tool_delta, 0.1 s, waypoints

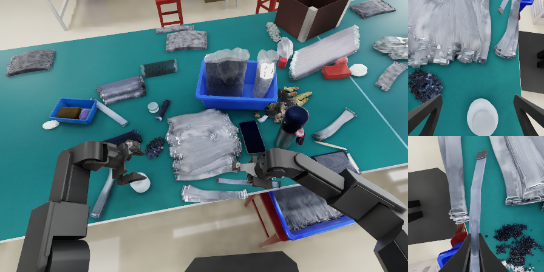R 131 715 257, -31 95 2, 9 1 100, 9. L -245 651 293, 60 79 14, 22 0 -97, 90. Base. Camera 795, -4 85 53, 100 4 0

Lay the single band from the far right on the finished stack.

R590472530496500504491 L499500499500499501501
